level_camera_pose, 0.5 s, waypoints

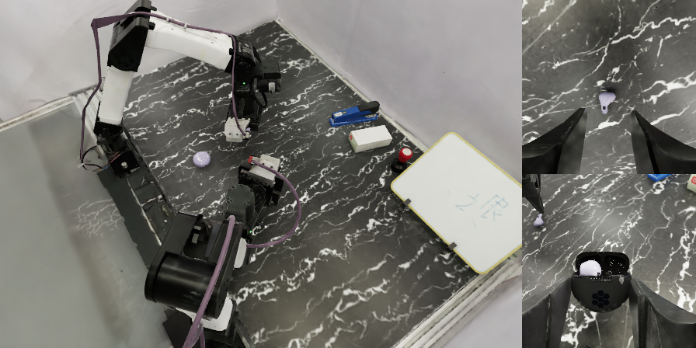R 20 721 466, 38 9 92, 92 7 -38, 50. L -41 777 665, -1 99 -17, -99 1 11, 37. Camera 831, 0 84 54, 100 0 0
R505680366538509592592507462050 L490694416499599483401501511037

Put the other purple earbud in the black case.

R504680365536508593593505463007 L490698418499599485401501512037
